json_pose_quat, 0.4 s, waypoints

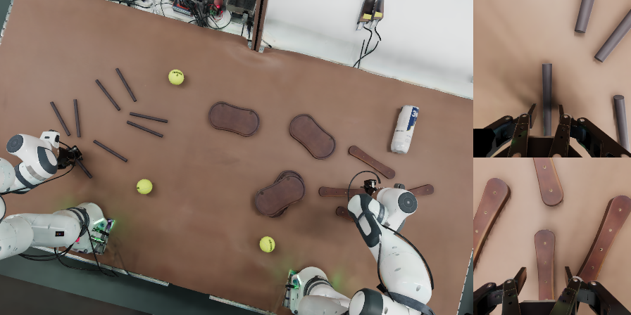R 436 -629 78, 0 1 -100, -97 -24 -1, 62. L 228 653 18, -10 -15 -98, 83 -56 0, 36. Camera 367 -64 1436, 6 1 -100, 28 -96 1
{"right": {"position": [0.436, -0.629, 0.078], "rotation": [0.006, -0.788, 0.616, 0.003], "gripper": 0.062}, "left": {"position": [0.228, 0.653, 0.018], "rotation": [0.044, 0.878, 0.469, -0.078], "gripper": 0.036}}

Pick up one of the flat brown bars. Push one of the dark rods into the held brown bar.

{"right": {"position": [0.445, -0.631, 0.074], "rotation": [0.000, -0.786, 0.618, 0.000]}, "left": {"rotation": [0.043, 0.878, 0.469, -0.078]}}
